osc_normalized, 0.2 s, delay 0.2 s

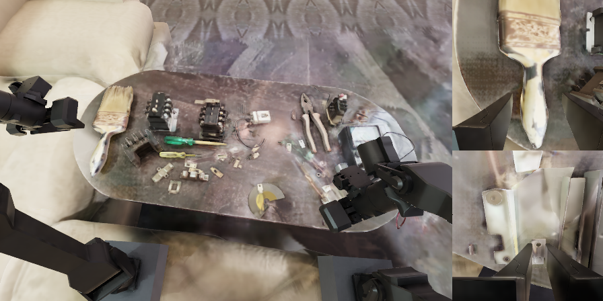R 174 -255 17, -1 0 -100, 40 -92 0, 9. L 326 455 111, 27 -29 -92, 2 -95 31, 45. Camera 51 45 590, 43 3 -90, 6 -100 0

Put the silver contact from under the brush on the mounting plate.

[-0.001, -0.003, 0.011, 0.000, 0.000, -0.006, 0.43, 0.000, 0.000, 0.000, 0.000, 0.000, 0.000, -0.03]
